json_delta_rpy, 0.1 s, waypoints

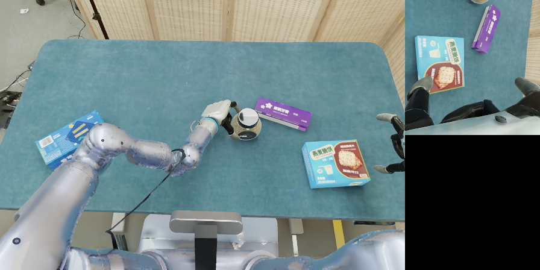R 308 -400 252, 52 35 -78, 82 7 57, 104, tips 1 72 132, -8 165 132, -17 81 89, -32 82 77, -48 76 69. L 461 -88 48, -8 -81 -57, 100 -5 -6, 87, tips 14 76 133, 27 154 141, 39 79 103, 47 79 80, 66 76 77. Camera 7 -4 849, 46 3 -89, 4 -100 -1

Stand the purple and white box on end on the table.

{"right": {"position": {"x": 5.3, "y": 4.5, "z": -4.8}, "grip": 0.86, "thumb": {"thumb_x": 0.2, "thumb_y": 3.0, "thumb_z": -1.2}, "index": {"index_x": -0.4, "index_y": -4.3, "index_z": 1.4}}, "left": {"position": {"x": -1.4, "y": 4.8, "z": 1.6}, "rotation": {"roll": -0.1, "pitch": -0.1, "yaw": 0.4}, "grip": 0.93, "thumb": {"thumb_x": -0.1, "thumb_y": 0.8, "thumb_z": -0.5}, "index": {"index_x": 0.1, "index_y": -0.3, "index_z": 0.1}}}
